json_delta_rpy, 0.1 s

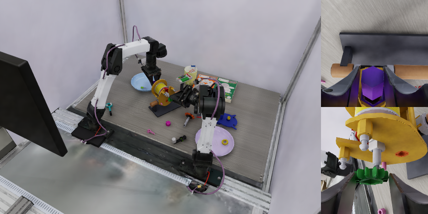R 283 -31 147, 25 96 -13, 46 -24 -86, 40. L 368 135 131, 2 6 -100, 88 -48 -1, 24. Camera -623 -412 1006, 65 33 -69, 45 -89 0

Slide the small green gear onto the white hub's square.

{"right": {"position": {"x": 0.5, "y": 1.1, "z": 0.1}, "grip": 0.00}, "left": {"position": {"x": 0.3, "y": 0.2, "z": 0.3}, "rotation": {"roll": 0.2, "pitch": 0.1, "yaw": 0.0}, "grip": 0.00}}
